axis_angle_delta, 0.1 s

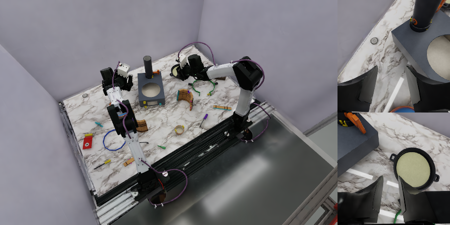R 482 -194 111, 85 24 -46, 36 -92 18, 34. L 594 129 117, 52 -75 -41, -84 -53 -11, 63. Camera -183 311 940, 45 -29 -85, -54 -84 0

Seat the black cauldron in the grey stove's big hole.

right position: -0.5 -1.0 -1.7; rotation: 0.26 0.46 0.85 3.5; gripper: 3.4
left position: 0.0 0.0 0.0; gripper: 6.4
